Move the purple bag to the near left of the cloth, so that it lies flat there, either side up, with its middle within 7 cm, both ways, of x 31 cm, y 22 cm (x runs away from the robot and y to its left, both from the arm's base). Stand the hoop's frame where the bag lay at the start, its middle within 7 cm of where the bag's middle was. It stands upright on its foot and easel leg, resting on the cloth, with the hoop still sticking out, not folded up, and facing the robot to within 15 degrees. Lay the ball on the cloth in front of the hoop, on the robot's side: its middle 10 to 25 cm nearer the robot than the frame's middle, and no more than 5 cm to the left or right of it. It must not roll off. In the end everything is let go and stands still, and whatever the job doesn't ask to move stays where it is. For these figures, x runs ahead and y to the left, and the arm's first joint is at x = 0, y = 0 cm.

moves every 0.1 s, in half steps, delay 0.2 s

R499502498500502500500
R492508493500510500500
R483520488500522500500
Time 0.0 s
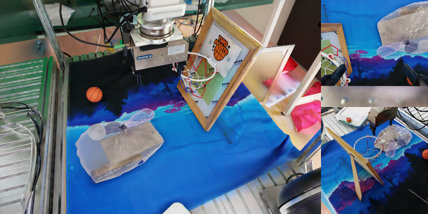C549 R493614377499600500596501528115

R474532482500534500500
R467540480500544500500
R461546474500552500500
R455552474500560500500
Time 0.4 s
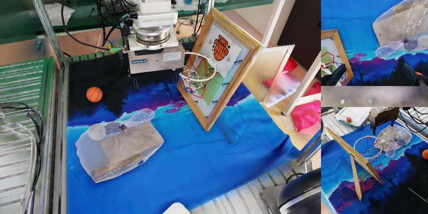C549 R490618374499600500600501509115

R450558473499564498500
R446560475499568498500
R443564478500570500500
R444564479500572500500
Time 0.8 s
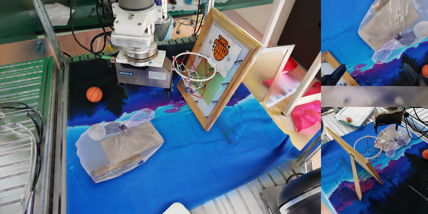C549 R481628370499600499595501470115

R442564483500572500500
R444560485499568498500
R449556488500564497500
R453550490500558497500
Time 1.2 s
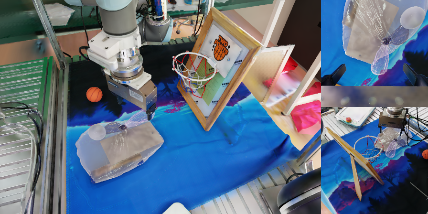C549 R469641366499600500569500428115

R460544493500550500500
R466536495500542500500
R474528499500530500500
R483518500500520500500
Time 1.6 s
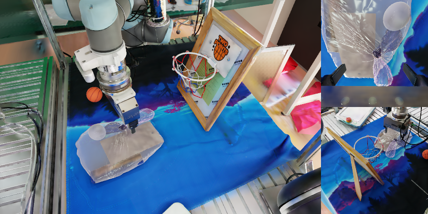C549 R462648365500600500544500410115

R493510500500508500500
R497504500
hold
hold
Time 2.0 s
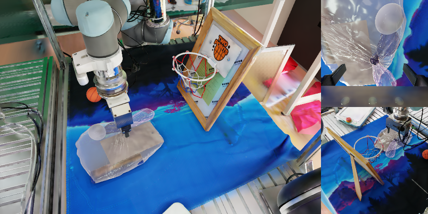C549 R461650365500600500539500408115

hold
R500508500500500500460
R500512500500500500460
R500516500500500500460
R500514500500500500473
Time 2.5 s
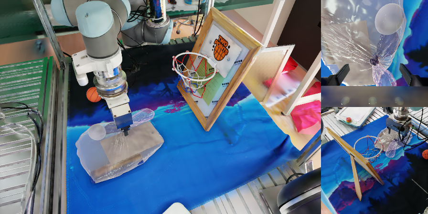C549 R461651365500600500539500408075

R500514500500500500485
R502512499500500500495
R502512499
R502510499
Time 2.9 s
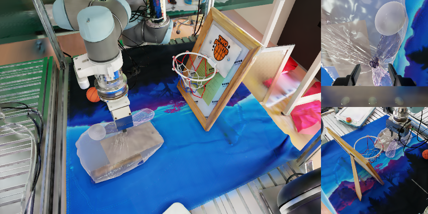C549 R461653365500600500539500408054

R501510502
R500508500
R500508500
R502506499
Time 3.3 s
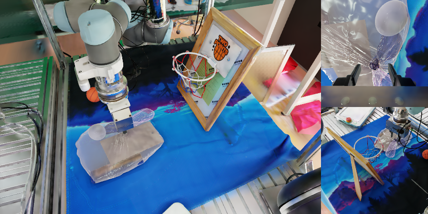C549 R461655365500600500539500408054

R502506499
R502506499
R500506500
R501506502
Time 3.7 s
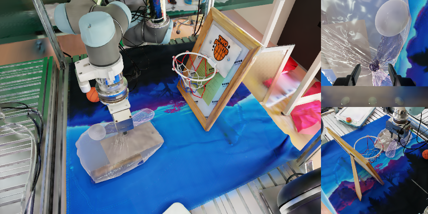C549 R461656364500600500539500408054

R501506502
R502506499
R502506499
R502506499
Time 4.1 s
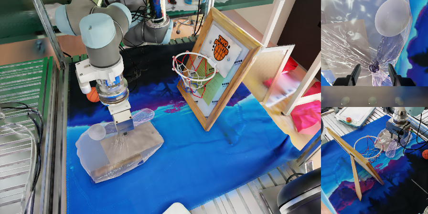C549 R461657364500600500539500408054

R501506502
R503506500
R502504499
hold
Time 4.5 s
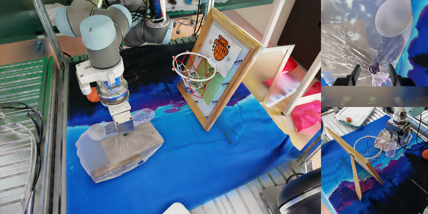C549 R461658365500600500539500408054

hold
hold
hold
R502498499500500500460
R500498500500500500460
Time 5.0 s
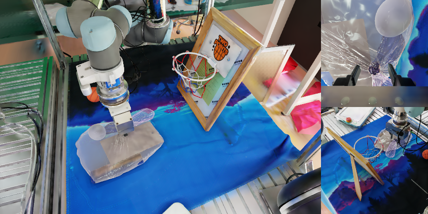C549 R461659364500600500539500408046

R500500500500500500461
R500502503500500500477
R500502503500500500478
R500500503500500500479
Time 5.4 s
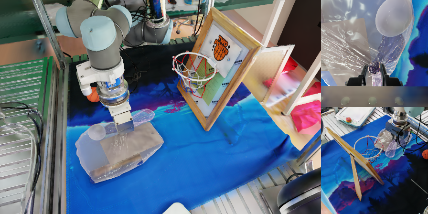C549 R461658364500600500539500408021

R501500502502500499479
R482468523502484499490
R465434544500470500490
R450406557498460501490
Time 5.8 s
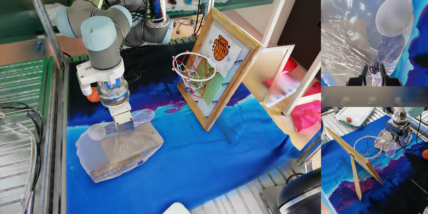C549 R461658365501600501541501409021

R453408558500460500490
R469442536500474500490
R485472514498488501490
hold
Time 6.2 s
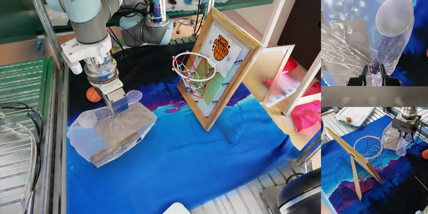C549 R453642375500600501561500421021

hold
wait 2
R505498514500496500490
R518496557500484500490
R534500615500468500490
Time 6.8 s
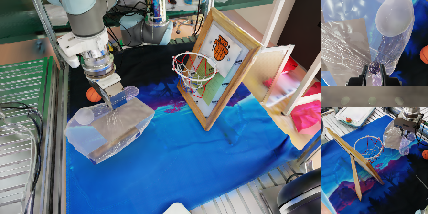C549 R453642377500600500563500422021

R548508664500454500490
R556524691500446500490
R558540694500444500490
R553554680500448500490
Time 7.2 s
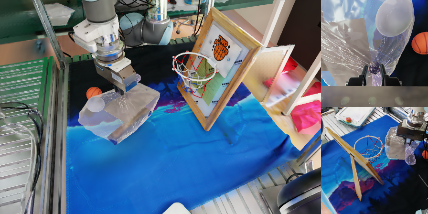C549 R460644402500600500580500439021

R544556645500456500490
R528542594500472500490
R511520542500486500490
R502504509
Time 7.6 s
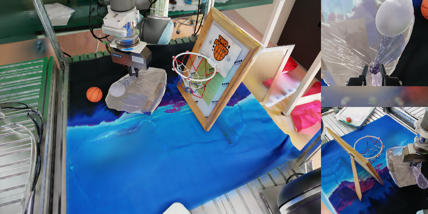C549 R469653430500600500594500465021

R500500500
hold
hold
R500502500
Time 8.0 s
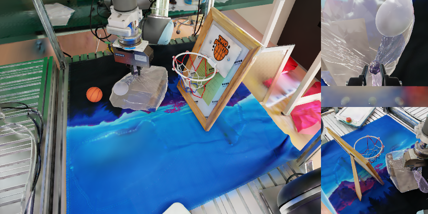C549 R469654431500600500594500466021

R500504500
R500506500
R498508501
R498508501
R500506500
R500506500
R500506500
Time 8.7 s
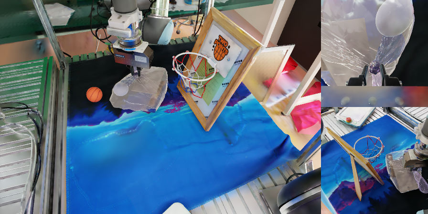C549 R469655431500600500594500466021

R500506500500502500490
R500504500
R500504500
R500506500
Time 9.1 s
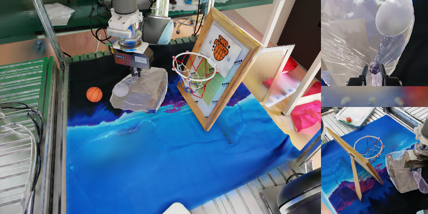C549 R469656431500600500594500465021

R500506500
R498508501
R498506501
R500506500
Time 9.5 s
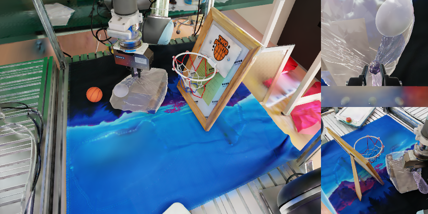C549 R469656431500600500594500465021

R500506500
R500508500
R500508500
R500504500
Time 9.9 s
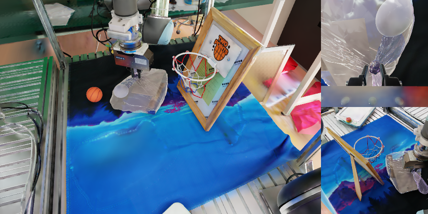C549 R469658431500600500594500465021

hold
hold
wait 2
R500500500500500497540
R500500500500500497540
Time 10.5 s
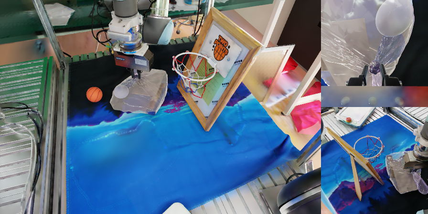C549 R469658431500600500594500465025

R500500500499500498537
R500500500500500500517
hold
hold
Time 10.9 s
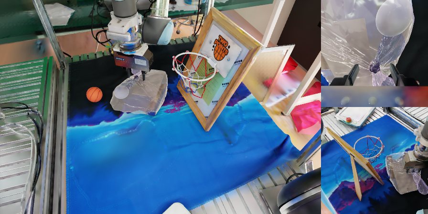C549 R469658431501600500594499465065

hold
hold
R502466513491490504500
R505434526483478510500
R508410537475470514500
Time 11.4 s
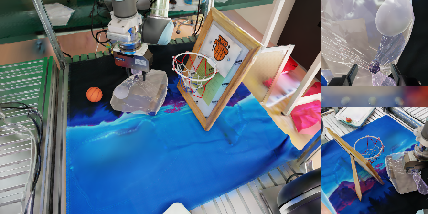C549 R469655432499600497595500468065

R509412538476468515500
R505444524484480509500
R503476510494492505500
hold
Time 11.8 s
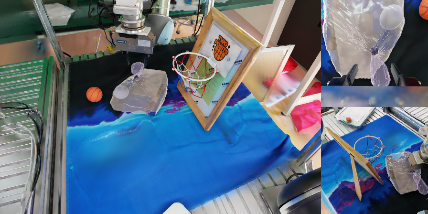C549 R470642438493598484599504484065

hold
hold
hold
R502494496500498500500
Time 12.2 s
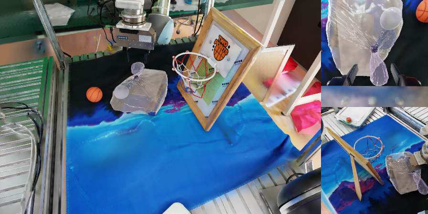C549 R471641437493598484599504484065

R507474482499492506500
R518442464497486510500
R532412443494480515500
R552386426489474518500
R577368412486470521500
R606354405481468522500
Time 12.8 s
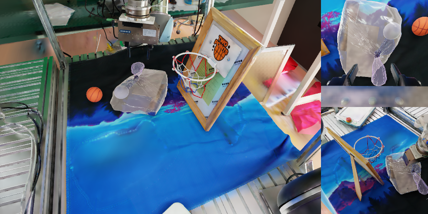C549 R476628428488597479599512495065

R636348405479466518500
R665346413475464516500
R690350430472464513500
R706358451472466509500
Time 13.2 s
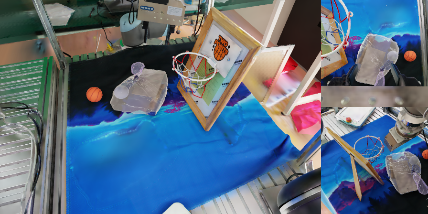C549 R503596410482590461595526516065

R708372477474470505500
R695388496476474501500
R670408513480478500500
R632432519484482499500
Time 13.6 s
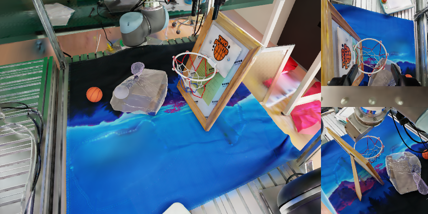C549 R540574405489582443590532528065

R582458516490488500500
R536484508494496499500
R508494501
hold
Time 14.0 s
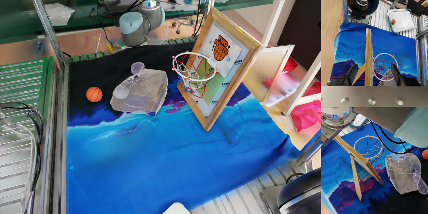C549 R554566408493578438588534533065

hold
hold
R502532499
R502588499
R500614500
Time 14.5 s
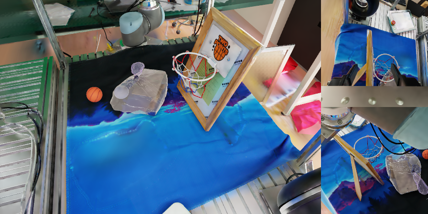C549 R554567408493578438589534532065

R497574502
R498520501
hold
hold
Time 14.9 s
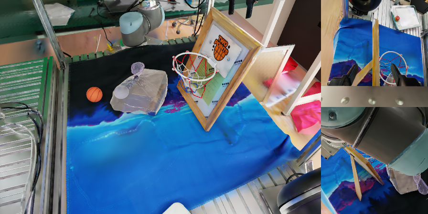C549 R554581408493578438589534532065

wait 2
R496508495
R496516491
R495524486
R496520488
R496520491
R497518492
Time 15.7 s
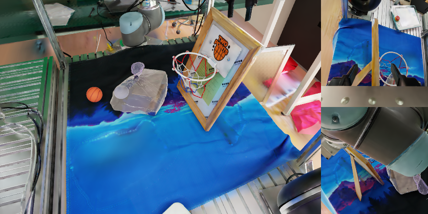C549 R553584406493578438589534532065

R497520492
R497516492
R497516492
R497514492
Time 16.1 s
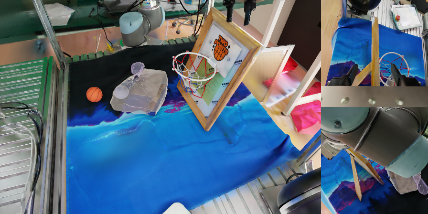C549 R553587405493578438589534532065

R498512494
R498512494
R499512496
R498512494
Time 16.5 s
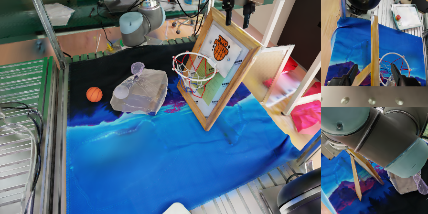C549 R553588404493578437589534532065

R498512497
R498510497
R498510497
R499508496
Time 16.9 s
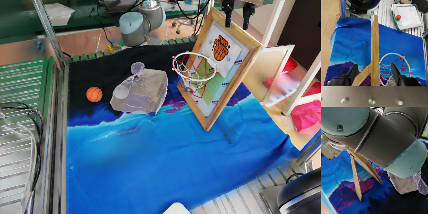C549 R552590403493578438589534532065

R499510496
R499510496
R498510497
R498508497
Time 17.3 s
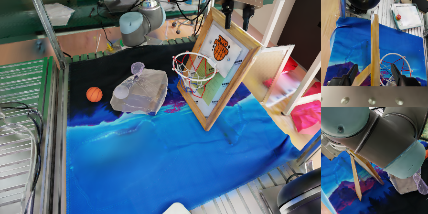C549 R552590403493578437589534532065

R498508497
R499508496
R499510496
R499510496
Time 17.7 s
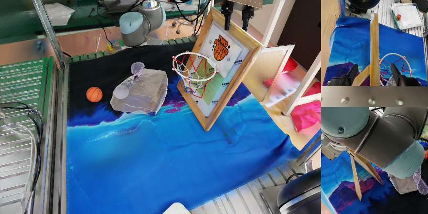C549 R552591402493578438589534532065

R499508498
R499506498
R500504500
R500504500
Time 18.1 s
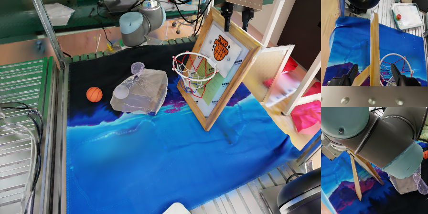C549 R552592402493578438589534532065

R500504500
R500504500
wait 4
R500500500501500502460
R500500500501500502460
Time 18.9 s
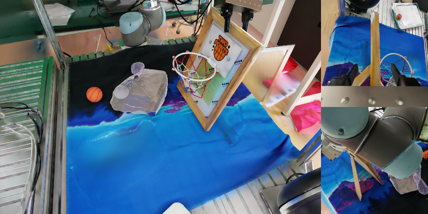C549 R552592402493578438589534532065

R500500500500500500460
R500498500499500498468
R500498500500500500481
R498500501501500502485
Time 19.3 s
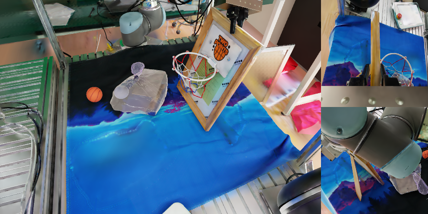C549 R552592402493578438589534532016

R500500500500498500485
R500500500500500500485
R500466500499514498490
R497434500500530500490
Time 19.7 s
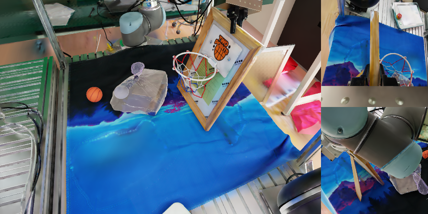C549 R552592402493578438588534533016

R499408498499540498490
R499410498499540498490
R502442499499526498490
R502474499497510500490
